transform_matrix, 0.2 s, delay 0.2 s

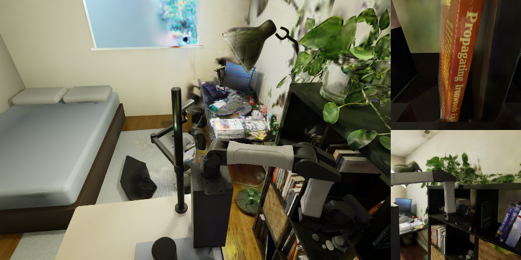R 550 -135 66, 97 12 -23, 11 -99 -7, 38. Camera -106 -556 838, 7 83 -56, 100 -9 0
matrix: 0.232 0.107 0.967 0.550 -0.043 -0.992 0.120 -0.135 0.972 -0.070 -0.225 0.066; gripper: 0.038

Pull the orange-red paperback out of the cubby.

matrix: 0.210 0.115 0.971 0.560 -0.063 -0.989 0.130 -0.127 0.976 -0.089 -0.201 0.069; gripper: 0.000
